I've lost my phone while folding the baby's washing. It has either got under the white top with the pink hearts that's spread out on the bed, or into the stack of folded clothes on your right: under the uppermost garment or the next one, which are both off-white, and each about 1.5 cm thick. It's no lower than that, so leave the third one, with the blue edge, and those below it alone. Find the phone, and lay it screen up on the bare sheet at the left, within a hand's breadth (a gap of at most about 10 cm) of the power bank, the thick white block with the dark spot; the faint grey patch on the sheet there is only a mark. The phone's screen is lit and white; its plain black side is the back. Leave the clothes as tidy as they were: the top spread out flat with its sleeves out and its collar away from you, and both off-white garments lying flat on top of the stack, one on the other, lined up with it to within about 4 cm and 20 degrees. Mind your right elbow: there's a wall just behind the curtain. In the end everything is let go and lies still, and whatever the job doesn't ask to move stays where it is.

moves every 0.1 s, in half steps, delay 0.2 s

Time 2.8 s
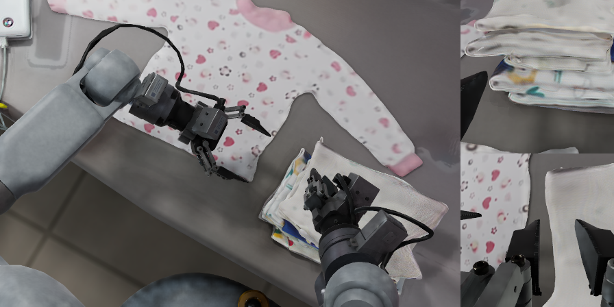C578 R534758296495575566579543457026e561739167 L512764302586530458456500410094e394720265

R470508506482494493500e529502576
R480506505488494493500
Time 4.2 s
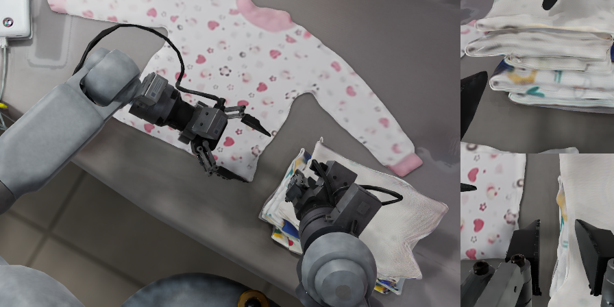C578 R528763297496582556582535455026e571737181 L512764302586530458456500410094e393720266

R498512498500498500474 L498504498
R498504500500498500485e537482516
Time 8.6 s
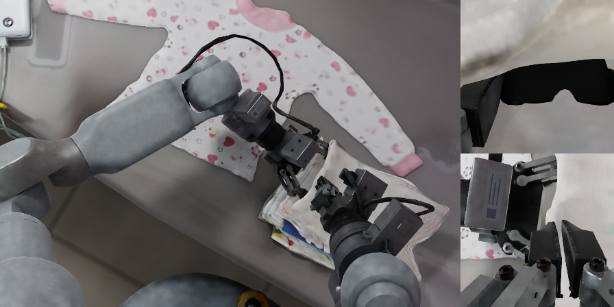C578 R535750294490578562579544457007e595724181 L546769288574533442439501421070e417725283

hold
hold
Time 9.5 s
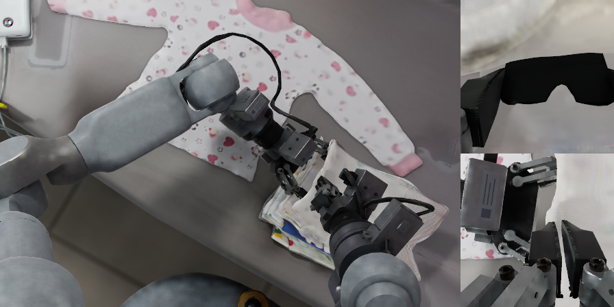C578 R535750294490578562579544457007e596723181 L542769290573536442438499421071e415723284

L449480547504500500490
R498504498 L432480562
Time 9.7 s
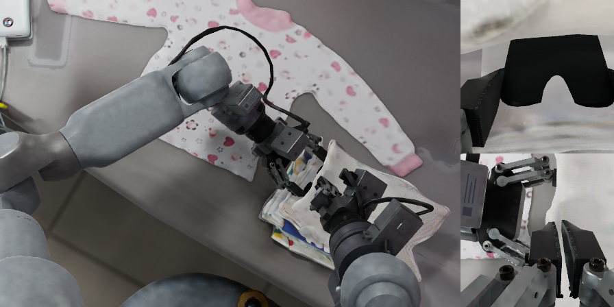C578 R535749294490578562579544457007e597723181 L538769292572538443438499421071e412721284

R496508500 L420480575e467460522
R490520501498498496494 L411480585e469456524
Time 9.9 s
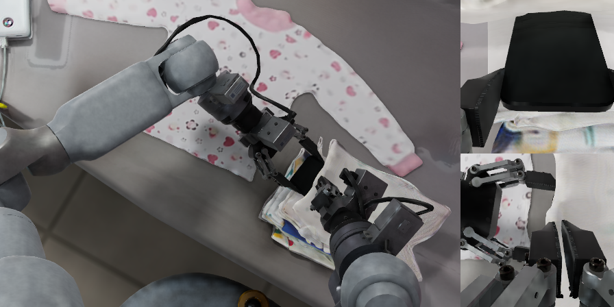C578 R535750294490578562579544457007e597722181 L530768297572539442438499422071e409718286

R486528501496498494494e501500524 L407480586498500496490
R484534501494498494494e500500528 L402478578
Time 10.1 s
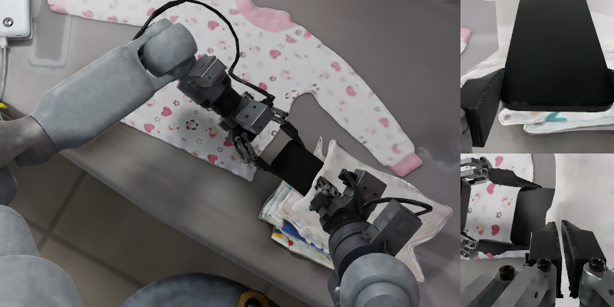C578 R534751294491578561580543458007e597723182 L521766306572539443438499422071e406714288

R488534505494500494494 L397476578502500498490
R488534505496500494494 L385474561513504509490e449422525
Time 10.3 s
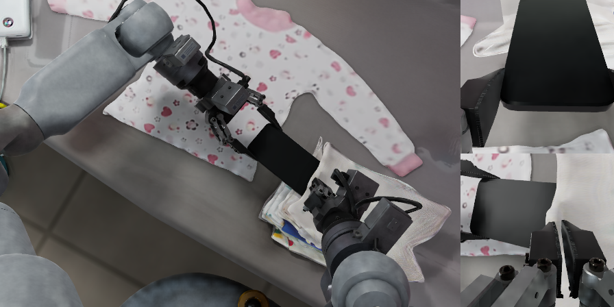C578 R532754294492580560581540457006e596723184 L510765313572537441437499422071e403710289

R490534505 L381476547521506521490
R492536502496500496495 L380472533523510523490
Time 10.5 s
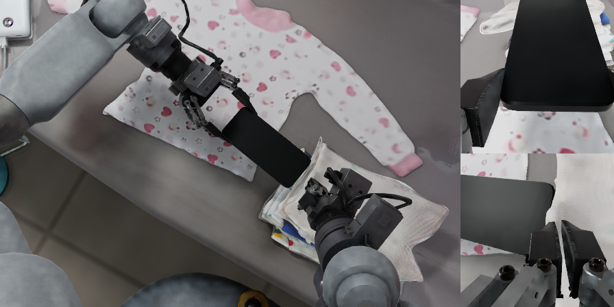C578 R531757295493581559582538457006e595724185 L498763319570542442436499423071e399703291

R492536500e501500514 L385472527523512521490
R494528502 L386474529523512521490
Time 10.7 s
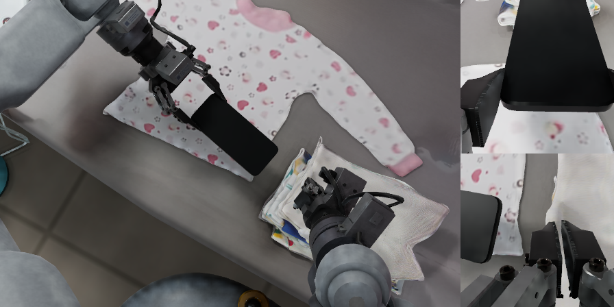C578 R530761295494581558582537457006e594725186 L484761323564553444434499425071e392693292

R498522504500502496495 L384476529523512521490
R502514502 L384478529523512521490
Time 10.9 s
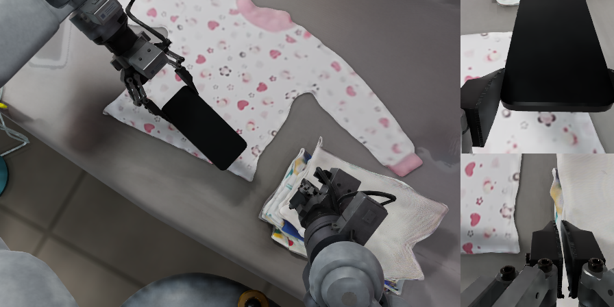C578 R529764295495582557583536456000e593725187 L468759327555565447431500428071e386681292

R496510498 L382482531525512521490
R500506500498500500518 L384484531525514521490
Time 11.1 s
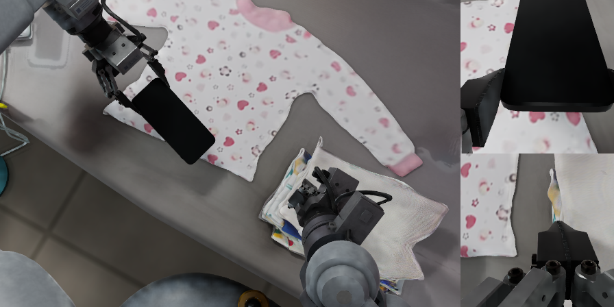C578 R529765296496582557583535456000e593725187 L454758330547573451428500430071e382673291

R496504502498500500518e511492513 L382484531525514519490
R498502504500500500515e511490513 L384484533525512519490
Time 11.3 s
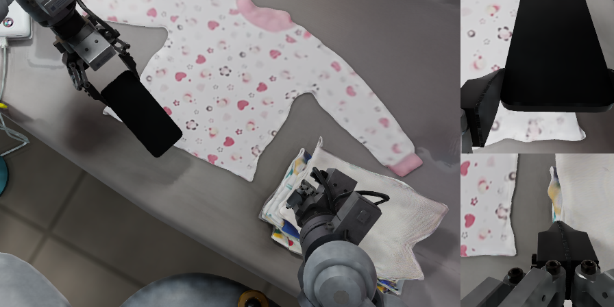C578 R529765295495582557583535456003e593725188 L444757332540580455426499433071e380668289

L382484533527512520490
R502490500 L415482525531516520490
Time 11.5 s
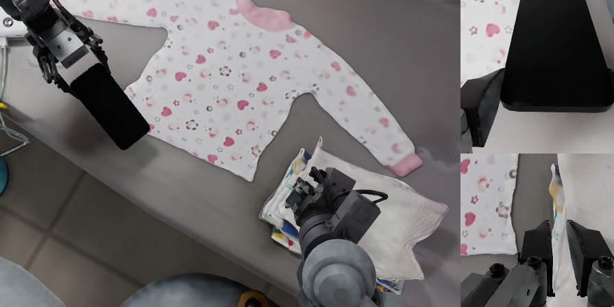C578 R528765296495582557583535456017e593725189 L431756336532586461423499436071e377664285

R502478500 L445480519535516520490
R502456502 L481478511537520520490
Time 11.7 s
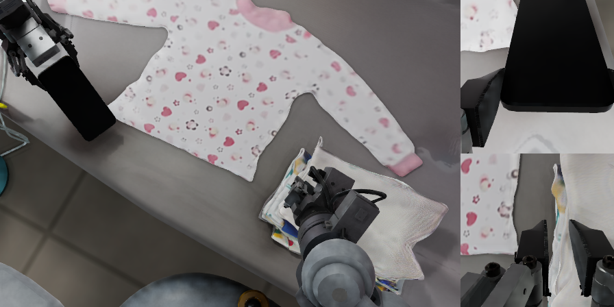C578 R528764295495582556583535456017e594724189 L417755339519594472420499440070e372661279

R500442504 L494478506539522522490
R500444506 L506478504541524520490
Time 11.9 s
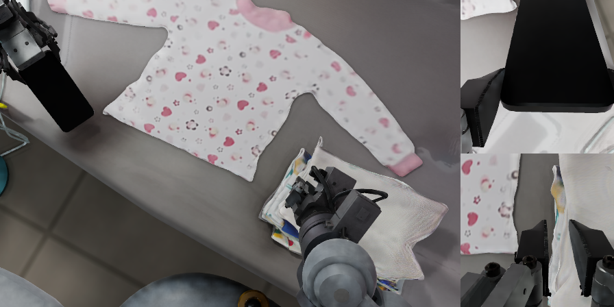C578 R528762295495583556583535456017e594724191 L413754340511598481418499443070e370659275

R500456504e520478533 L506478502541524520490
R500476502e526476527 L508486500541524520490
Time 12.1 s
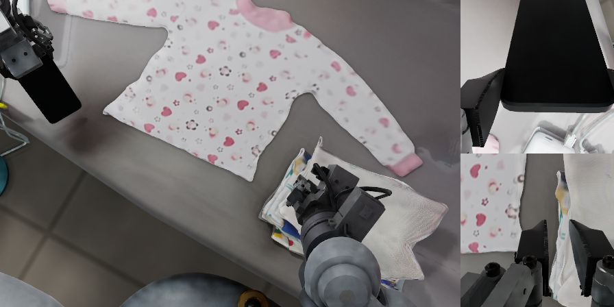C578 R528756296495582556583535456017e595723193 L411753341502600496414500450070e367658268

R504492502 L516496497543524517490
R502502498 L517508491541524516490
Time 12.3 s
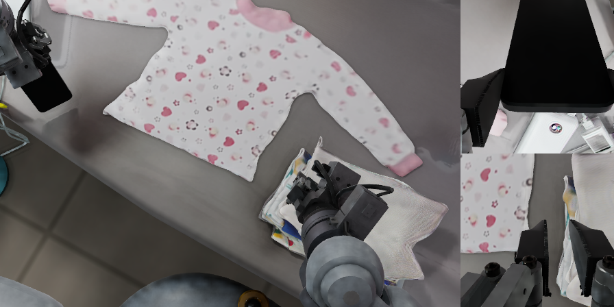C578 R528753296495582557583536456017e596722195 L410751343492598517410500457070e364655261

R504502498 L519512487541524514490
R504502500e525476515 L519514489541522514490
